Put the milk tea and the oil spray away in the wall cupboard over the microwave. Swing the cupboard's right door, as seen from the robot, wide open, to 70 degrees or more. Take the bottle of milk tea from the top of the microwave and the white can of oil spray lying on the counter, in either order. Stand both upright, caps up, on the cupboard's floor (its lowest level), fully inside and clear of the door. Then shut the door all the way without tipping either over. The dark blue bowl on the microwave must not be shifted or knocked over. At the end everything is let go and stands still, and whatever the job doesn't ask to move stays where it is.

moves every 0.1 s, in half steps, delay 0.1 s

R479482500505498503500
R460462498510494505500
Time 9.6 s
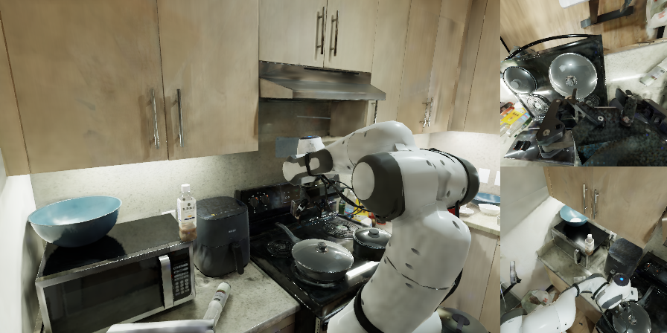C513 R558615496508598516406513467088e575535368

R419424495518490511500
R386390489526486517500
R363362481532486522500
R354352475534486523500
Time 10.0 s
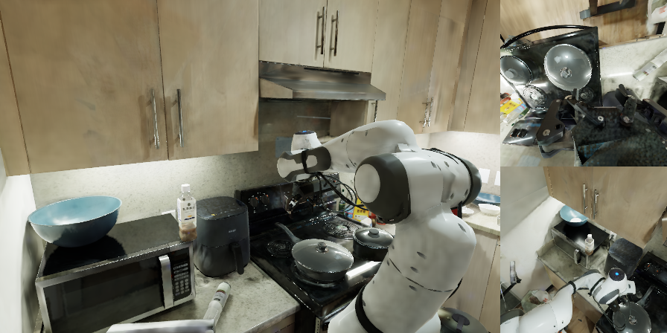C513 R547607497504597524408513463088e576535366

R355350471535486525500
R357354470533486525500
R362358471533486527488
R362360471532486528488
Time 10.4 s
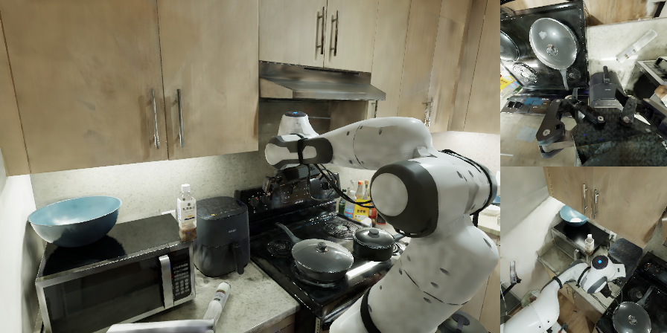C513 R525586495491591540411510456088e578536358

R363360469532486528481
R362358467532486528492
R364356464530486529484
R367356461530486530491
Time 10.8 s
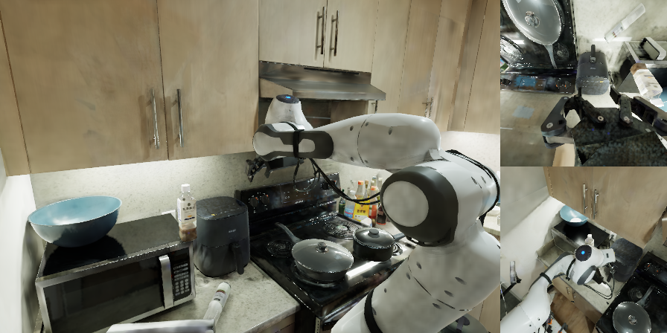C513 R504566491476581554414508450068e579536355

R368354459528484531483
R370354458528484531491
R371354456526484532483
R368354459526484532492
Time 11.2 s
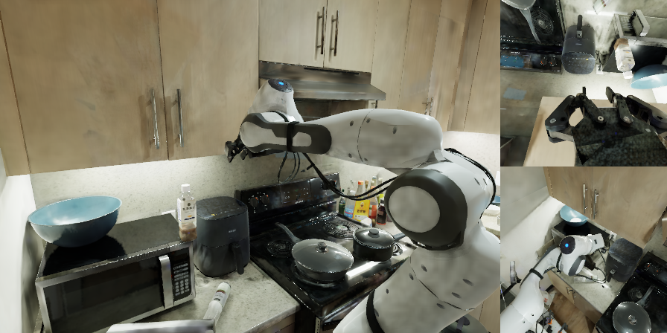C513 R484545486460567563418506443050e579536354

R362356465527482534492
R356360473525482534500
R355378490522482531500
R357394504519484528500
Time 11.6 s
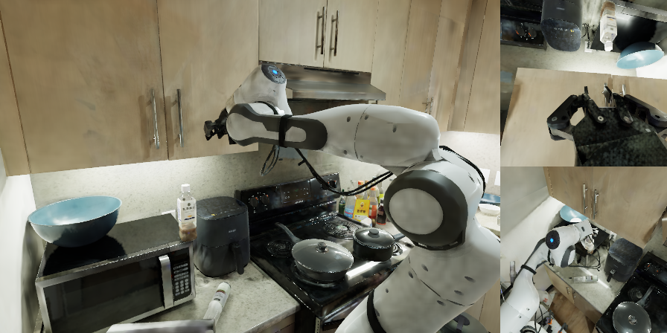C513 R465524478445549568424504436042e577536356

R385430521513490521500
R411456531507494515500
R446474529503498510500
R473480521502500508500
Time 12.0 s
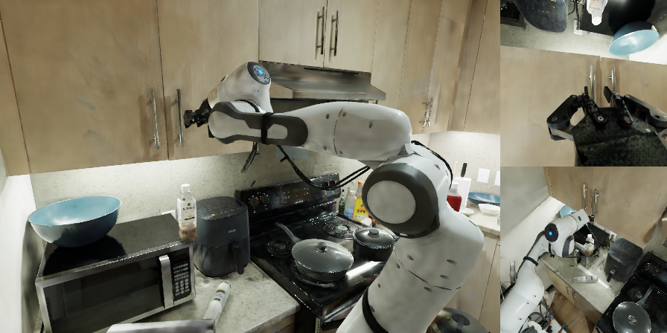C513 R448516479437540567428502431042e570535363

R489480512502502506500
R495480504
R496482501
R496482501
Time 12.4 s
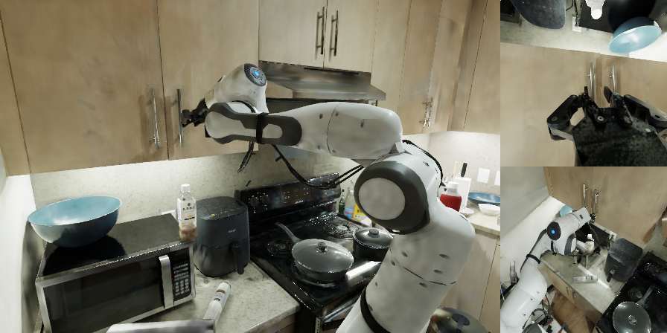C513 R446515481436539566428501430042e568535366

R497488503
R497492505
R499498504
R499500504
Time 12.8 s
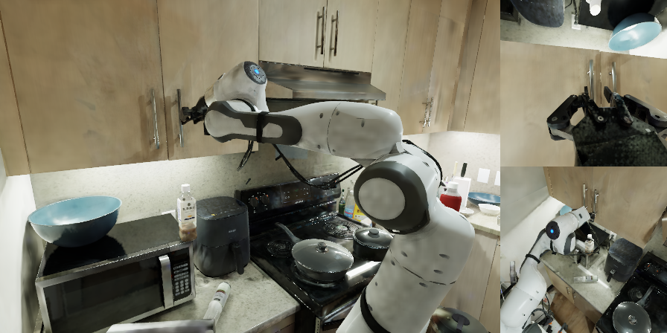C513 R446513481436538567428500431042e568535366

R499502504
hold
hold
hold
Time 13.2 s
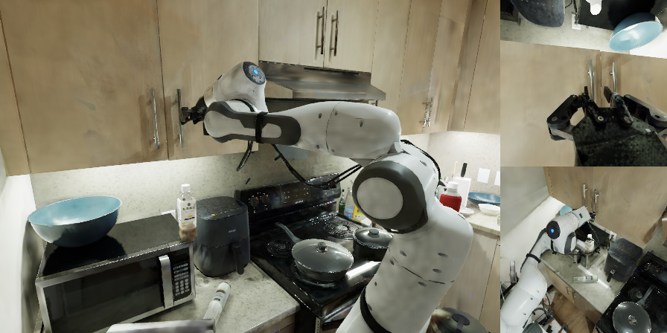C513 R446514481436538567427500431042e568535366

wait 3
R490510514
R475520528
R460530546
R447538558
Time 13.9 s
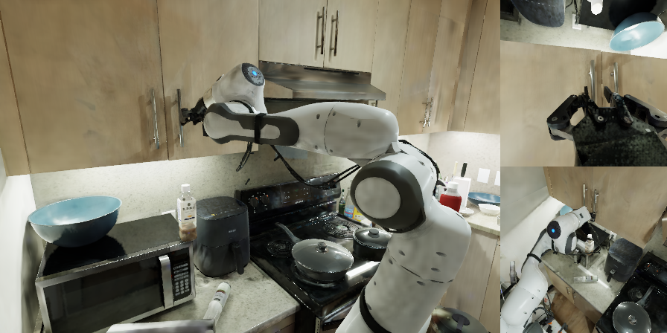C513 R445515483437538567427500431042e567535368

R448532556
R454524548
R463512536500500500491
R472506525500500500491
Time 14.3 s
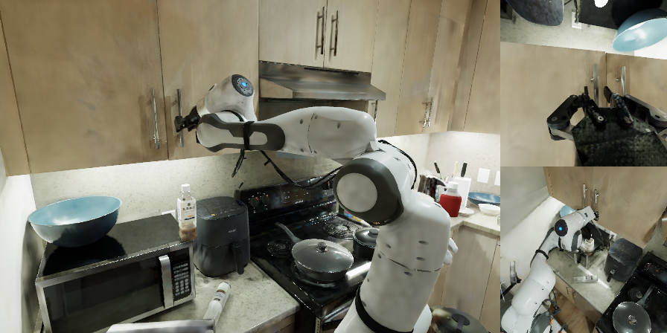C513 R438521491437538567427500432042e562535375

R481500514500500500482
R487498506500498500490
R494498502500498500483
R496498499500498500492
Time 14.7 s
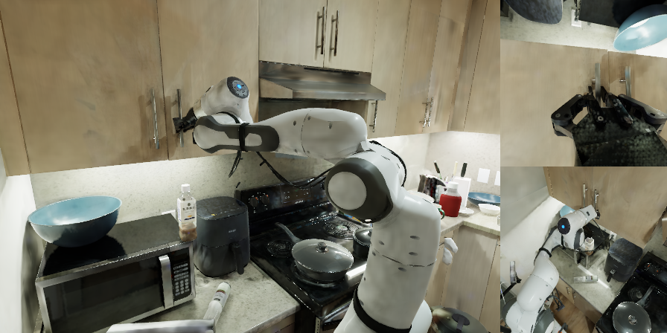C513 R435522494437538568427500432023e559536378

R497500497500498500487
R500500500500500500494
R500500500500500500488
R502500501500500500491
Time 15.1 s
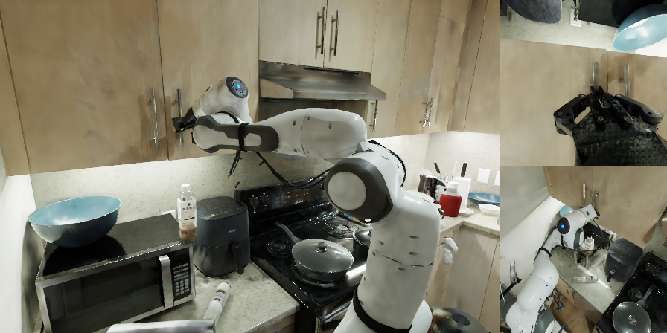C513 R435521493436538567427500431013e559536378

R512500490500498500487
R521500479500498500487
R544500453500494500487
R568500427500492500490
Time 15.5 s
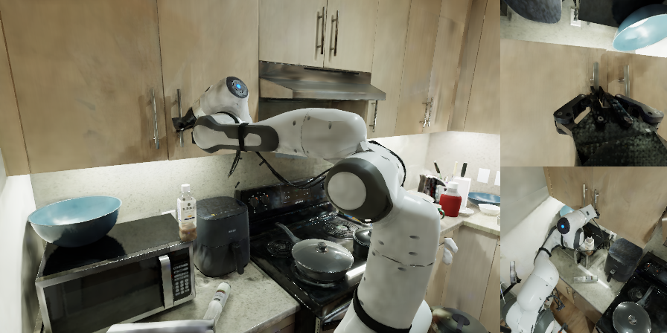C513 R435521493436538567428500431013e560536377

R594500402500490500490
R615500385500490500490
R633500380500490500490
R642500381500490500490
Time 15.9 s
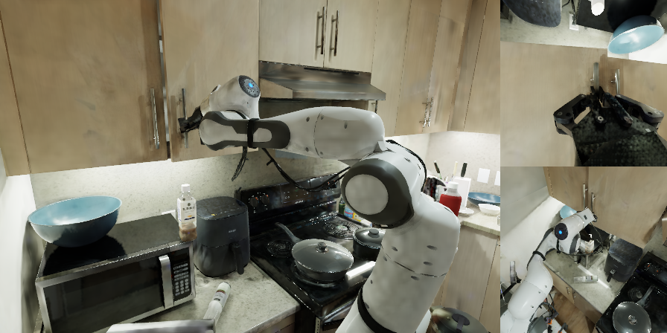C513 R442521485433538564431501428013e566535369

R648500390499488502490
R651500399499488502490
R654500409499488502490
R655498419499488504490
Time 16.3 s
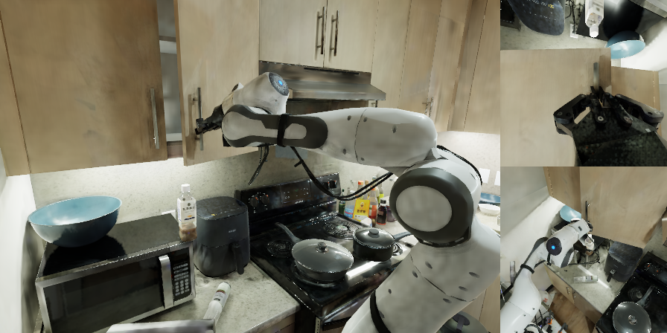C513 R458521472431539561434501425013e581537356

R656498429499486504490
R657498439500486506490
R658498450500486506490
R659498458500486506490
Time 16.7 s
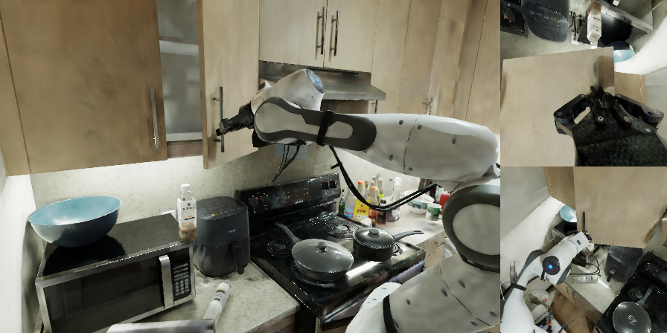C513 R477521463428540557439502421013e597542347

R660498468500486506490
R658498475500486508490
R657498486500486508490
R653498493503486510490
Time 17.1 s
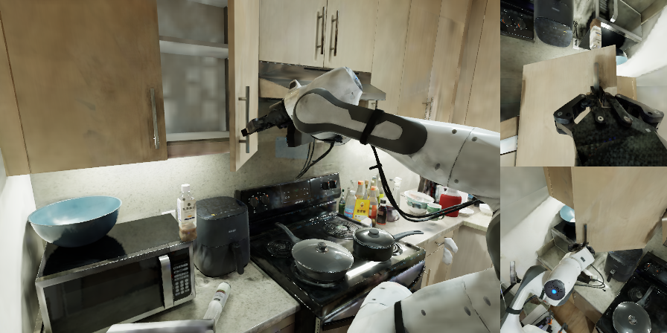C513 R498521459426541552443501418013e610550342

R647498503503486510490
R641498509503486510490
R635498517502486508490
R630498523500486508490
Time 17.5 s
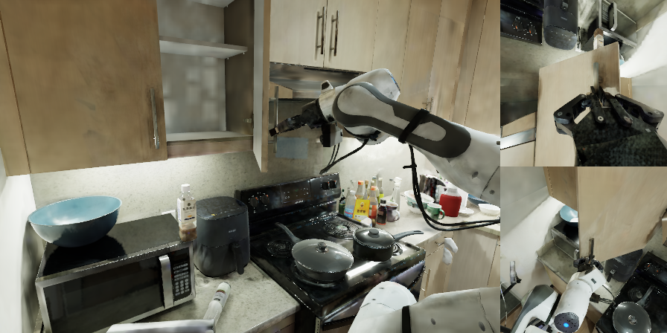C513 R519521460423540549447501415013e619557339

R626498530500484506490
R620500537501484504490
R606500539501484504490
R591500537501484504490
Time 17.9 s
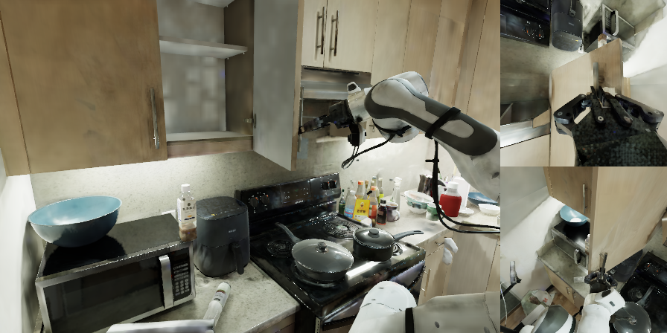C513 R539521466420539546450500413013e625561341

R563500527501486504490
R541500517501486502490
R518500503500488500517
R503500495500490500517
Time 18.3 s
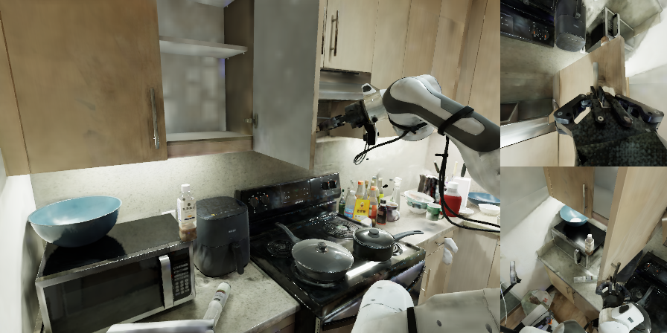C513 R550521472418538543453500412013e628562346

R497500490500492500517
R493504490500492500508
R487512491499492498500
R484516490499492498500
